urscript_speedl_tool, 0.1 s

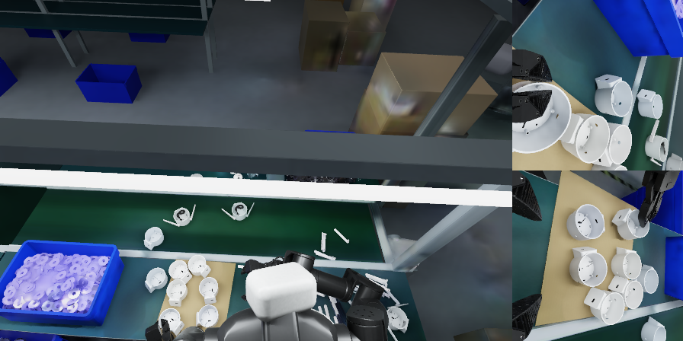R -41 1217 341, -66 75 -5, -5 2 100, 92. L -384 1304 214, -38 63 68, 89 3 46, 9. Camera 1383, 2 77 63, 100 -2 0

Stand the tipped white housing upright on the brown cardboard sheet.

speedl(in_tool([0.000, 0.000, 0.000, 0.00, 0.00, 0.00]), a=5) # right
rq_move(1) # right
speedl(in_tool([-0.057, -0.008, 0.027, -0.07, -0.06, -0.14]), a=5) # left
rq_move(255) # left
